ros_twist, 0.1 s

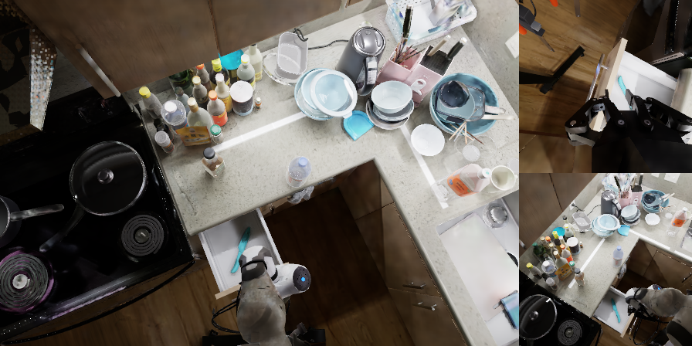R 397 19 7, 0 41 -91, 76 59 27, 42. Camera 444 6 1464, 23 -2 -97, -7 -100 1

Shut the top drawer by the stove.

twist: {linear: {x: -0.055, y: -0.049, z: -0.029}, angular: {x: 0.01, y: -0.12, z: -0.27}}
gripper: {position: 0.041}
